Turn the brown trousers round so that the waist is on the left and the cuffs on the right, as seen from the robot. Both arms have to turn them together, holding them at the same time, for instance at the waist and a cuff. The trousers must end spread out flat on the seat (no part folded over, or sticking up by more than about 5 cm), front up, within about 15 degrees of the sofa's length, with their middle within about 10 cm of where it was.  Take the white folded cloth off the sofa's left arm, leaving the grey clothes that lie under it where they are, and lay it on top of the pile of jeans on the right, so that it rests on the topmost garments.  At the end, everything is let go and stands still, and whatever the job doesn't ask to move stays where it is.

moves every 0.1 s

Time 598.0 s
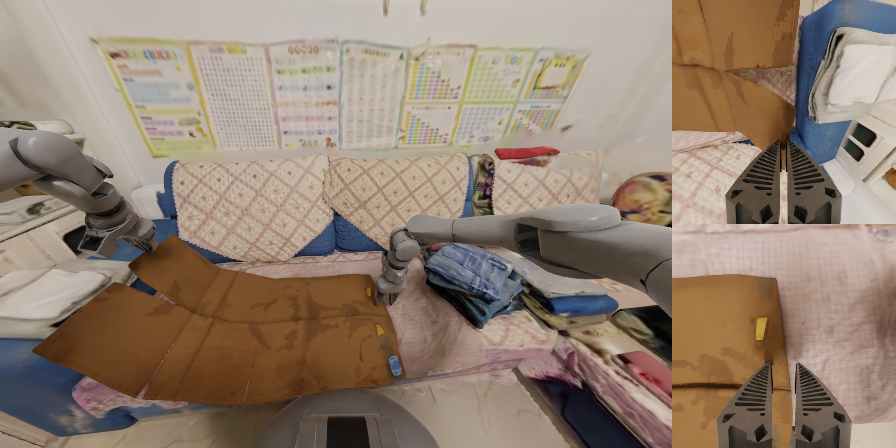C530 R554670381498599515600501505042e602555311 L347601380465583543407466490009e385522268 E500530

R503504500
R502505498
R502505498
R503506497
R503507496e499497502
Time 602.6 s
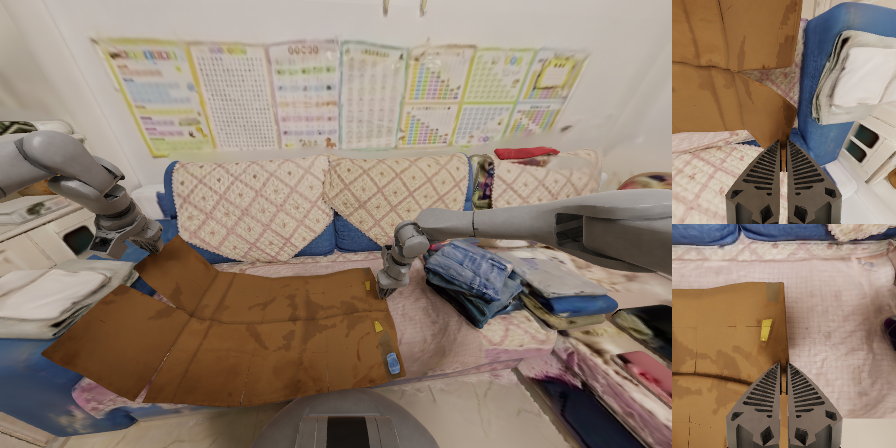C530 R549655379493597525599504511009e612546306 L352602380464583542407466489009e385522269 E500530

R483428506511500506491 L518499505
R482428506512500507491 L518502504
R482428506512500507491 L519504503499500499492
R482429506511501507491 L520504503
R481429505511501507491 L520504503
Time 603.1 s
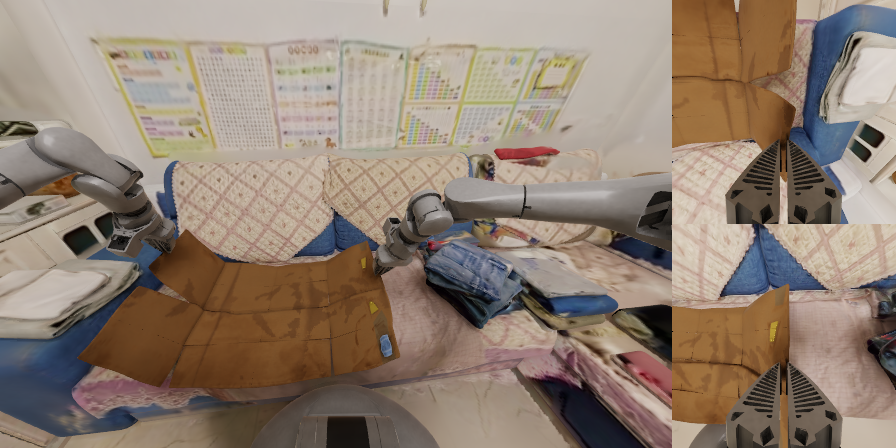C530 R541622379483590541598512514009e622536298 L361602381465584542407466489009e386523271 E500530

R480429507511502508491 L519504503500499500492
R480429510511503510492 L519506503
R479430514510504511492 L518506503
R478431515510504511492e504480494 L519506503
R476432518510503510492e500478499 L521505503499500499492e503497509
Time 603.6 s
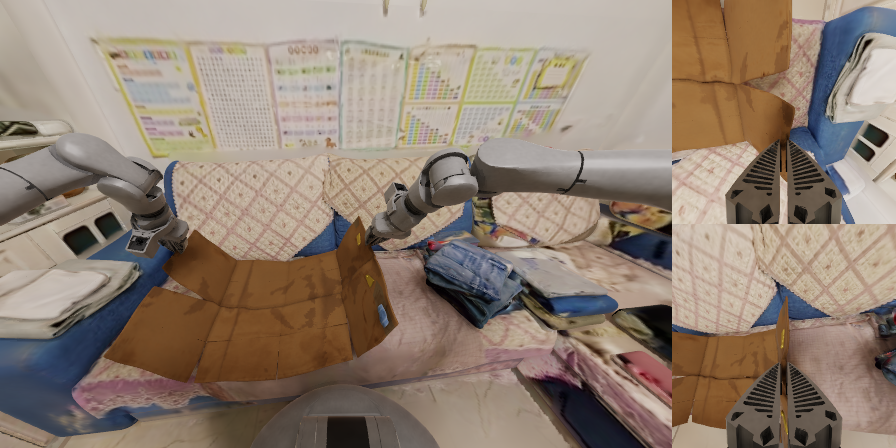C530 R530592382472579555596525512009e626529294 L369605382464584540407466488009e386524274 E500530

R473430520509503511492 L524505503498499499492e504496511
R468433524510500508492 L530494504500497498492
R465438526510497504492 L537495500500495496492
R462446528512491498492 L543499486499489491492
R460452530514486493492 L547499476499484487492
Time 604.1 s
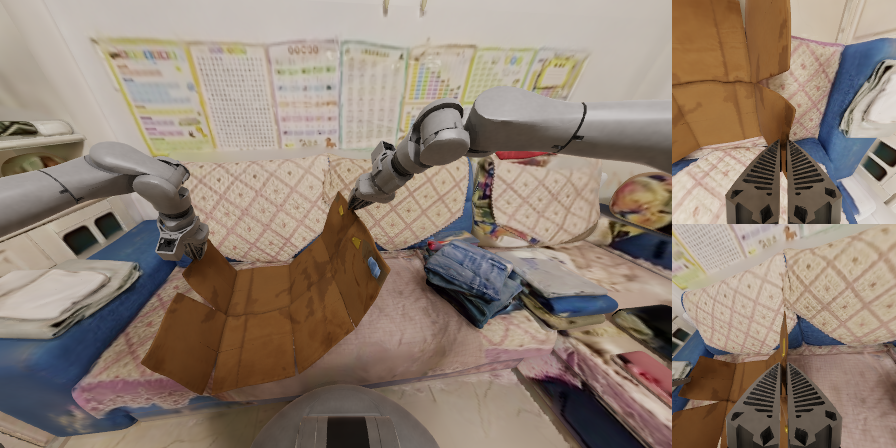C530 R515565394464568564593527523009e619519300 L387609377468589532406474478009e388521278 E500530

R462460528514483489492 L544490476501481487492
R464464526513483487492e468470520 L546480479503478486492e503452488
R468468522512483486492e469472517 L549477479504475487492e508446490
R470469520512483486492 L551477478504474489492e512447493
R473473516512483486492 L549476480504474491492e514450496
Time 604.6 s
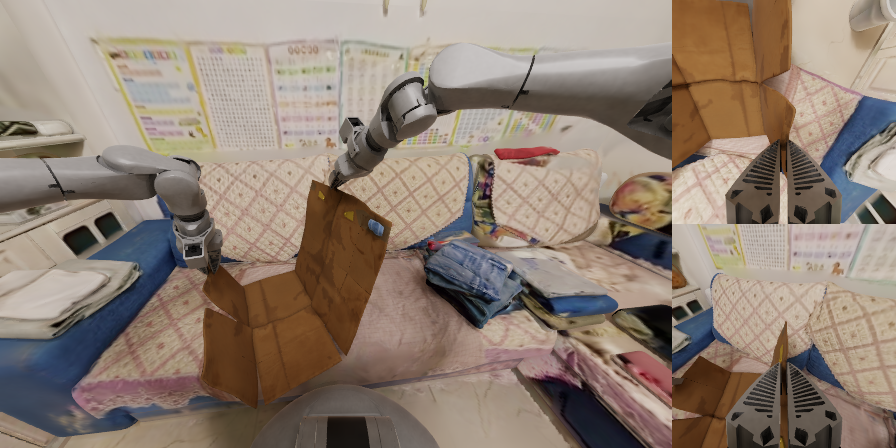C530 R500553406460563566585498553008e605508309 L406611363475595520414488451009e390506276 E500530

R475475513512483486492 L543477483505475494492e515457498
R477478511511483486492 L535477492506481497492
R478482510511484486492 L531488489503484497492
R478487509511484486492 L530497481500483496492
R478492509510483485492 L530499479500482496492
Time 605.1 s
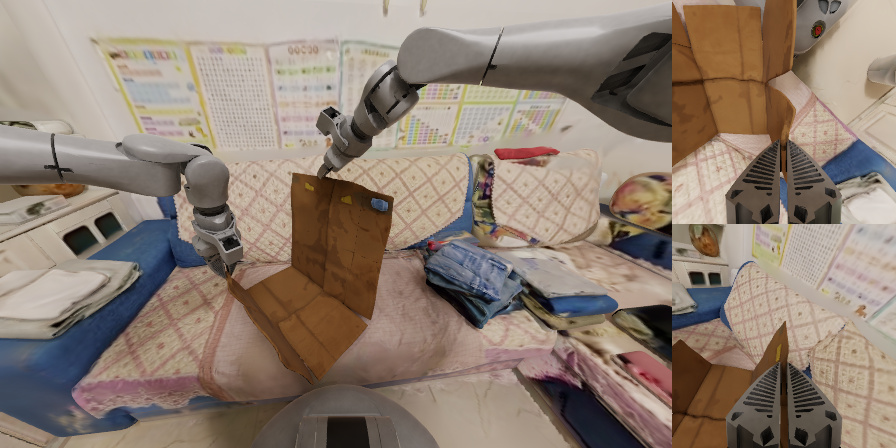C530 R491547413457561566561466572008e594503313 L424606355477596516436497424009e396493278 E500530

R478494509510483485492 L531500477500481496492e517479510
R478494508510483486492e482495505 L531501476500480496492e520478511
R475493507510483487492e484496504 L532497478501479496492
R474494506509483487492 L535499477500478495492
R474496505509483489492 L536503475498479492492
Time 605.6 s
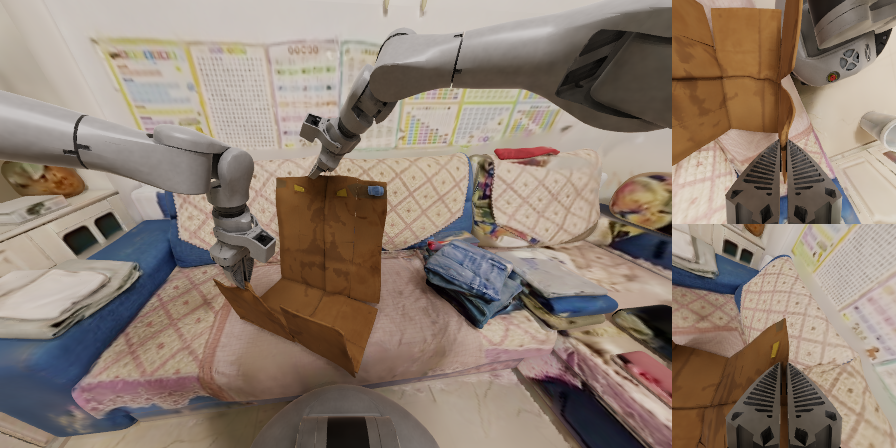C530 R482548417455563563526442577008e585500315 L442605344482598509468503405009e403486283 E500530

R472491505509483491492 L534505475497480489492e506497505
R473492502508484492492 L535504478497479487492e500501502
R473492500508484493492 L536499485499480488492
R473492496508484494492 L537503484499480487492
R474493494508485494492 L537506483499479487492
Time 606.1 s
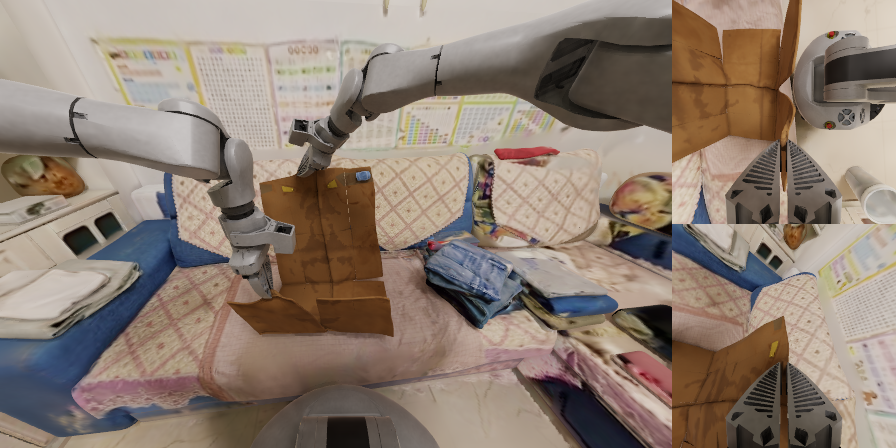C530 R472547418447562558496430571008e581500316 L463604336504600506504506400009e402489284 E500530

R474494493507486495492 L536507485498479487492
R474494492507486495492e493506504 L535509486496480487492e495515506
R475495491507486495492e494507504 L536508493496479487492e499507505
R476498489505486496492 L540501504498478486492
R478497487505487496492 L543499507499478485492
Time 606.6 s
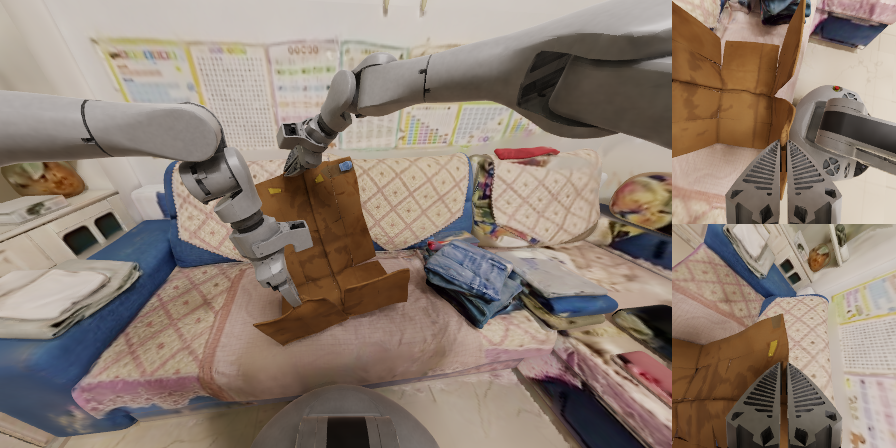C530 R461546415440561552474424559008e578502317 L482605333525596507539497408009e399496286 E500530

R481498486505487496492 L542500508500479485492
R482498484504487496492 L541499509500479486492
R483498483504487496492 L541499508499479486492
R485498482505487496492 L540498512500479487492
R486498482505487496492 L540499514500479487492
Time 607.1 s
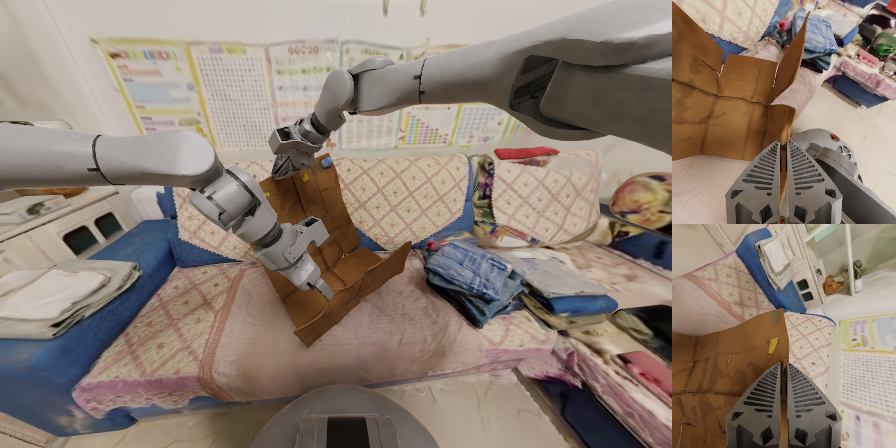C530 R454546407435562544456422545009e576502317 L503605338543588521568484429009e398500287 E500530

R488498480504487496492 L539500517499478487492
R489498479504488496492 L537501518499478488492
R491498479505488496492 L537502519499478488492
R492497479505487496492e501504502 L537503519498479488492
R494495478505487497492e502504501 L536504521498479488491
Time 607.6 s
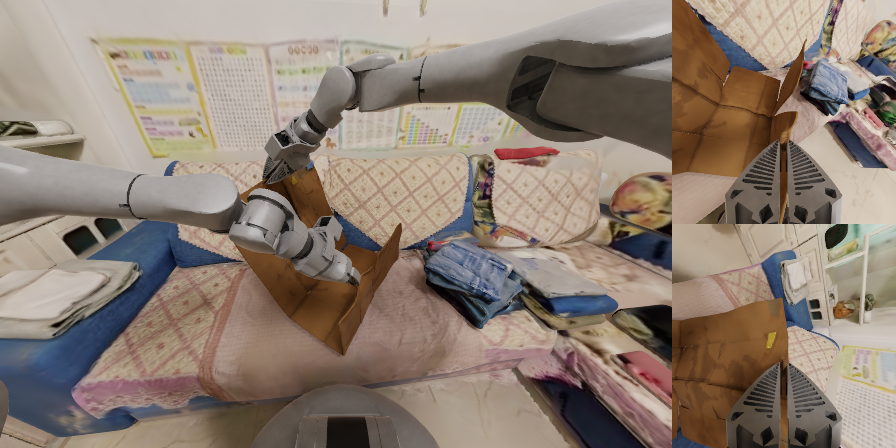C530 R450547397432564534442423528009e576503318 L521604350549578539585467459009e403506296 E500530

R495496477505488498492 L535503523499479488491
R497498476505487496492 L535504524499479488491
R499496475505486495492 L534505525498479488491
R501495476506486495492 L533505528498480488491
R501496475507486496492 L531505531498481487492
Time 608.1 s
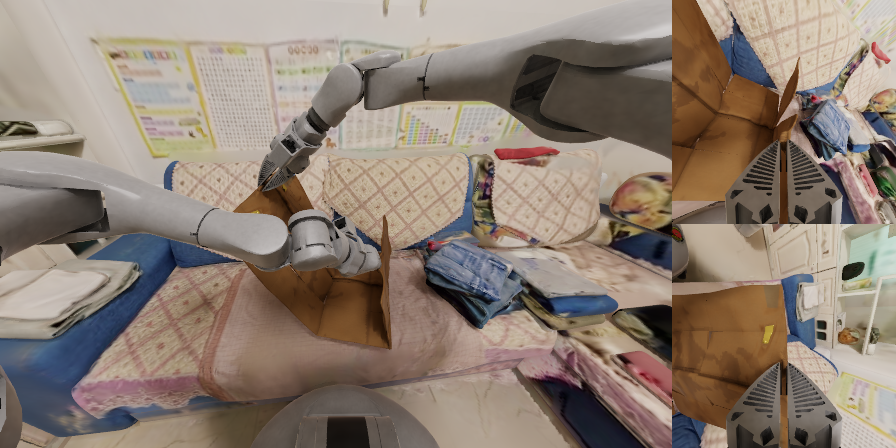C530 R450549386430568524432427507009e577503318 L536603365547567557585448491009e418515312 E500530

R502496478506488497492 L526505528498484489492
R501497480505490497492 L521505525498486491492e536512518
R501497484504491498492 L517504522498489492492e531505513
R501496486503492498492e502503501 L515501519499491493492
R500495492502496499492 L509500511500495496492
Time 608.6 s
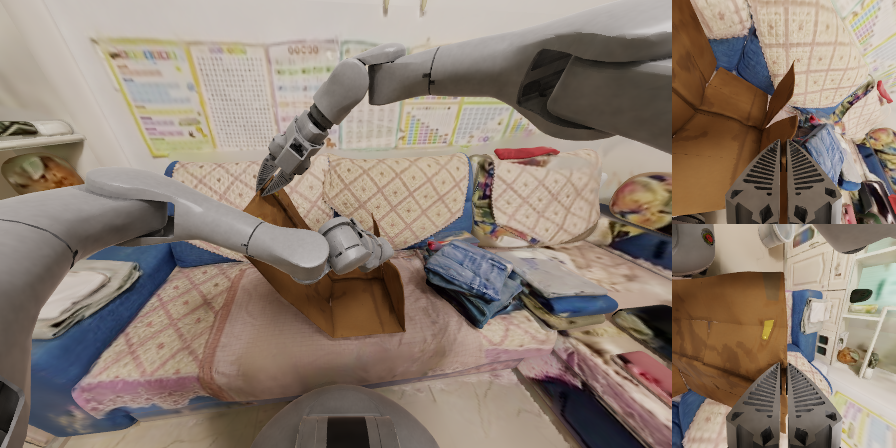C530 R452549379431570518428431491009e578502317 L545604377544562565577436509009e432521319 E500530

R499497496 L504501502
R499497498 L501501500
R499497499
R499496500
R499496500
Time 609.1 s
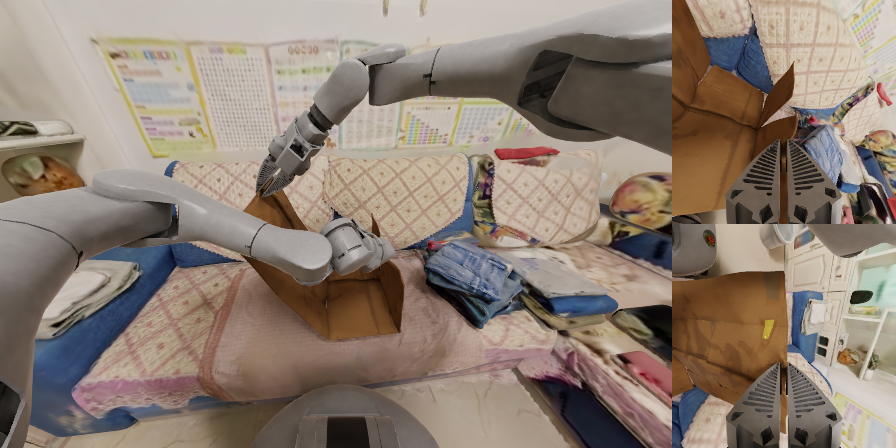C530 R452549378431570518428431491009e578503317 L545605377544562565576436510009e433522319 E500530

R499496500
R499498499
hold
hold
hold
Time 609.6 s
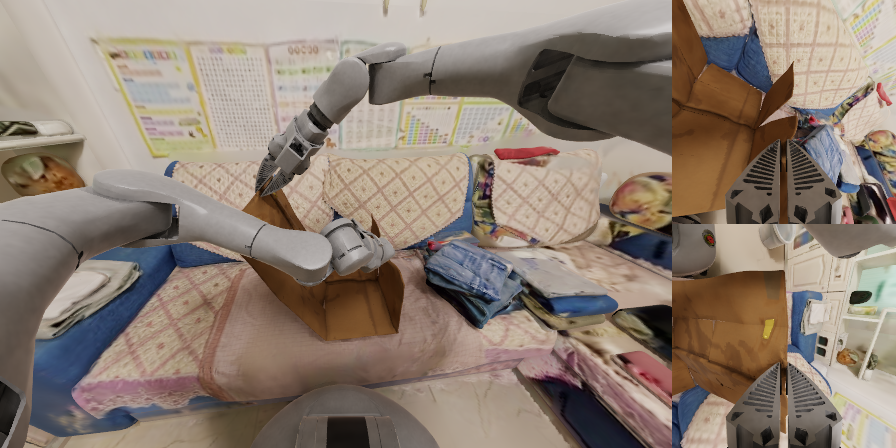C530 R452549378431570518428431491009e578503317 L545605377544562565576436510009e433522320 E500530

hold
hold
hold
hold
hold
